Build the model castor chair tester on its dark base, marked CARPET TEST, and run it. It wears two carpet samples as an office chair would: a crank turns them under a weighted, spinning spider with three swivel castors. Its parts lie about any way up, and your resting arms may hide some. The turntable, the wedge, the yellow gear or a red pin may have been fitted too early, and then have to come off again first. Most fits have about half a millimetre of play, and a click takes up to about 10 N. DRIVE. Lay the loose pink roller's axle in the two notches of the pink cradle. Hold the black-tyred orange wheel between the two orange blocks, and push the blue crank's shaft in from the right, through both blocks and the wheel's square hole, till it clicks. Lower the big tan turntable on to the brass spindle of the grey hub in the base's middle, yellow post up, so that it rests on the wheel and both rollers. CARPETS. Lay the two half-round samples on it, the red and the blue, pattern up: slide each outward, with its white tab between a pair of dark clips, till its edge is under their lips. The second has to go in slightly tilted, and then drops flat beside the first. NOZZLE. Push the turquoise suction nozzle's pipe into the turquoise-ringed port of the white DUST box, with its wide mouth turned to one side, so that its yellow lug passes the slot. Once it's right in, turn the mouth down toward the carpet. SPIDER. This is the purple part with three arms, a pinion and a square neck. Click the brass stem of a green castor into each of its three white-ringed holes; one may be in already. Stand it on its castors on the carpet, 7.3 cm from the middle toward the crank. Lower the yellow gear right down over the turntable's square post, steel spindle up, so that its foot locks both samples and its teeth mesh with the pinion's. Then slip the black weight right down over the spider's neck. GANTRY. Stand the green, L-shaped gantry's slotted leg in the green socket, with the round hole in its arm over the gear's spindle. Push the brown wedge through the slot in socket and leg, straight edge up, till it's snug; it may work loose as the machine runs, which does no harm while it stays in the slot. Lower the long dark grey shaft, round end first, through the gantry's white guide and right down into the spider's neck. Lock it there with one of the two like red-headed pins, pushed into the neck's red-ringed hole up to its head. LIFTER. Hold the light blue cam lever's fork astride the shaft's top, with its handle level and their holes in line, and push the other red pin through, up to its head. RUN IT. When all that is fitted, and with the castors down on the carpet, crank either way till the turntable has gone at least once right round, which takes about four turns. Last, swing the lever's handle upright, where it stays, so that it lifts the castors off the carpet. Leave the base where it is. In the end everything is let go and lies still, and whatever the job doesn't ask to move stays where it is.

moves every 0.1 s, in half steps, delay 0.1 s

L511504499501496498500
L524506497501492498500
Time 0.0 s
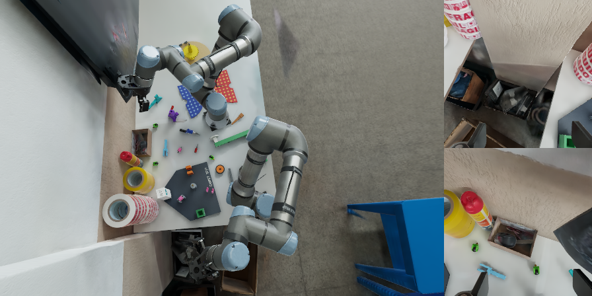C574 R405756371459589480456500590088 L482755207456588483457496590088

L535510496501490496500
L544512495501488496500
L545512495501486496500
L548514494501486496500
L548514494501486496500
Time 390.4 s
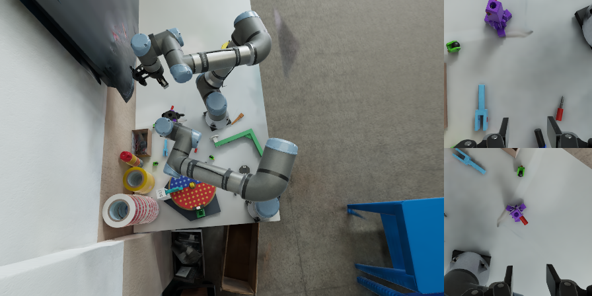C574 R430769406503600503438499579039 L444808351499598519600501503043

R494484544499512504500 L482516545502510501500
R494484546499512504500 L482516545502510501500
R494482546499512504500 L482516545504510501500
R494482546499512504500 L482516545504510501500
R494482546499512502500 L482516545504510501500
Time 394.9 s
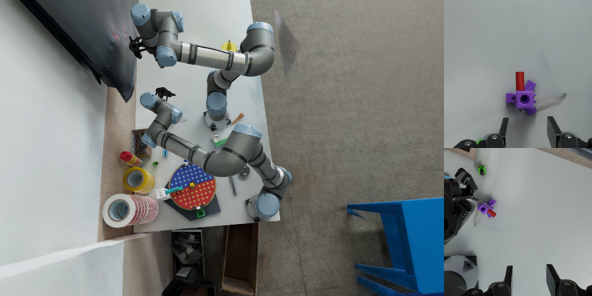C574 R427762430500600501457499590039 L426823393506597525596501472043

L498504508500502500500
L498504508
L498504508
L500504506
L501504504
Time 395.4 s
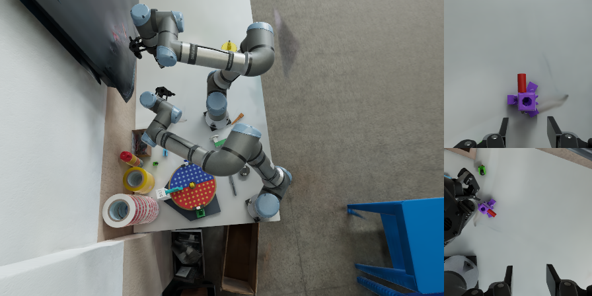C574 R427762430500600501457499590039 L425823394507597525596501471043

L501502504
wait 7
L501512503
L503524505
L503534509501500498500
L505542510
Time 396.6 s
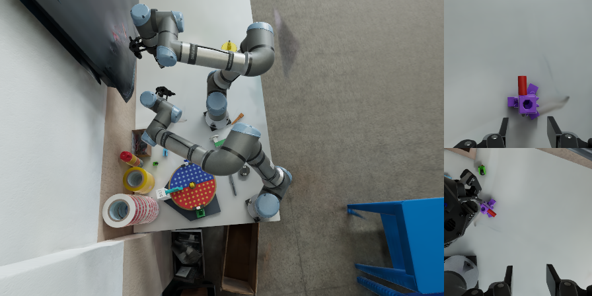C574 R427762430500600501457499590039 L426824395507597525596501471043

L505540510
L505540510
L505538510
L505536510
L505534510
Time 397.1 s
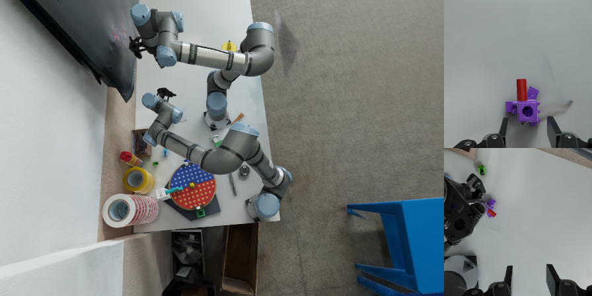C574 R427762430500600501457499590039 L426830397508596525596500471043

L504532508
L504530508
L503522505
L503520505
L503518505
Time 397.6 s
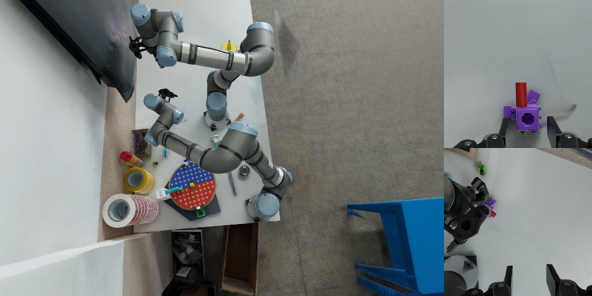C574 R427762430500600501457499590039 L427835398508596525596500471043

L501518504
L501518504
L501518504
L501518503
L501516503
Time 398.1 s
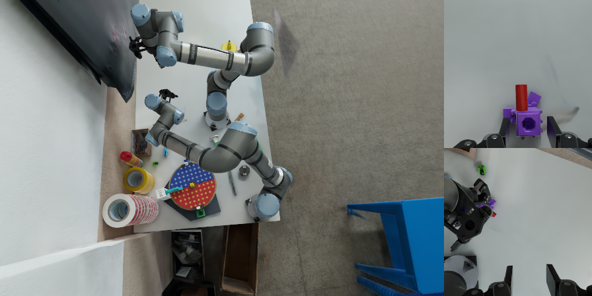C574 R427762430500600501457499590039 L427837399508596525596500471043

L501514503
L501512503
L501512503
L501510503
L502510501
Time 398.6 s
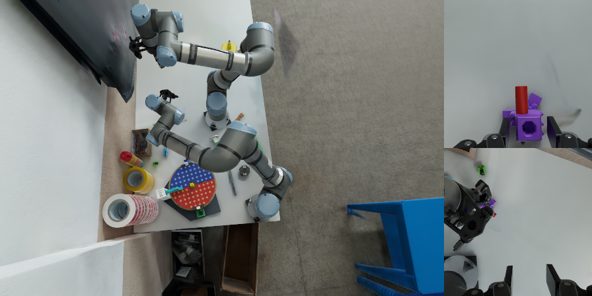C574 R427762430500600501457499590039 L427839399508596525596500471043

L502510501
L502510501
L499510502
L499510502
L499508502
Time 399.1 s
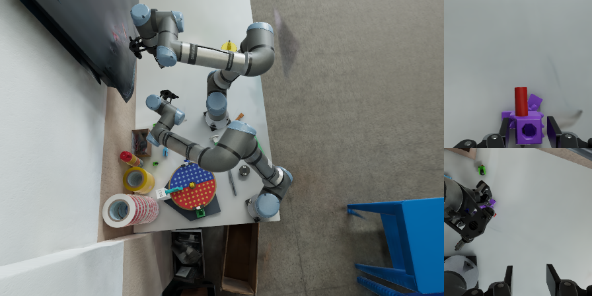C574 R427762430500600501457499590039 L427840399508596525596500471043

L499508502
L499508502
L499508502
L500506500
hold
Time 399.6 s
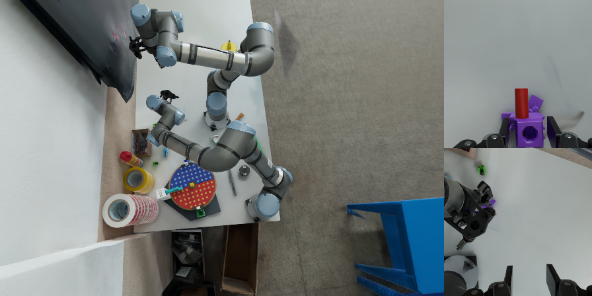C574 R427762430500600501457499590039 L427842400508596525596500471043

L500502500501500498460
L500502500501500498460
L500502500501500498460
hold
L499500497500500500465
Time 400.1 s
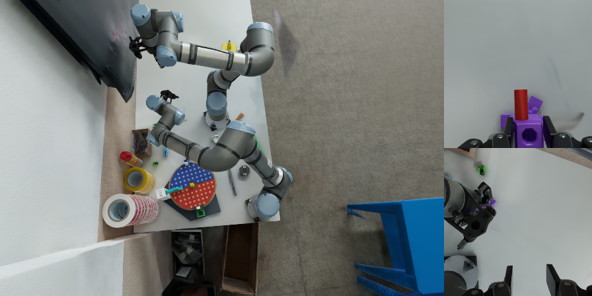C574 R427762430500600501457499590039 L428842400508596525596500471035

L499500497500500500473
L499500497499500502473
L501500498500500500473
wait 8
R500502487499494502487 L500488500
R501502477496486505487 L501476498
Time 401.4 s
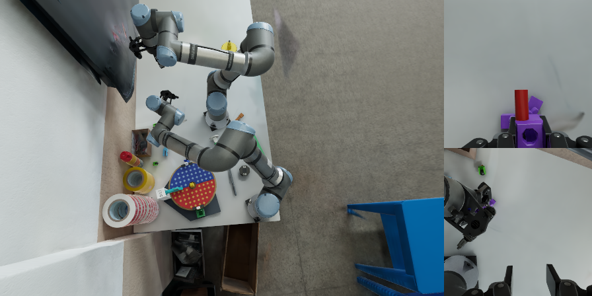C574 R427762430500600501457499590039 L428842400508596526596499471027

R502504467496480507487 L501464498
R502504459494476506490 L500452500
R502504459494476506492 L500450500
R502504459494476506500 L502450494500498500490
R504506461494476506500 L504452489499496497490
